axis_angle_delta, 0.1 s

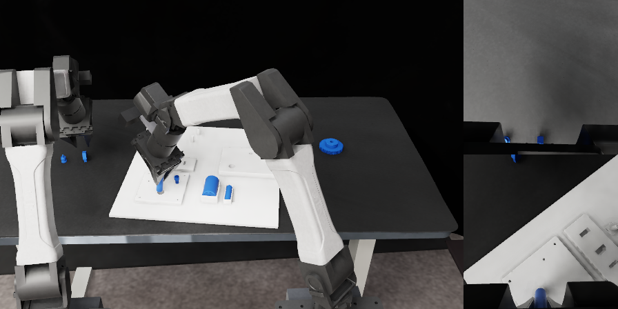R 352 81 54, 39 38 -84, 69 -73 -1, 13. L 509 291 54, 56 5 -82, 8 -100 0, 28. Camera -542 -43 776, 81 -4 -59, -5 -100 0

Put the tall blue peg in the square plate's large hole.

right position: -0.1 -0.2 -0.7; rotation: -0.53 0.78 -0.34 1.5; gripper: 0.0
left position: -0.2 -0.1 -2.9; rotation: -0.11 0.99 0.04 2.8; gripper: 2.8
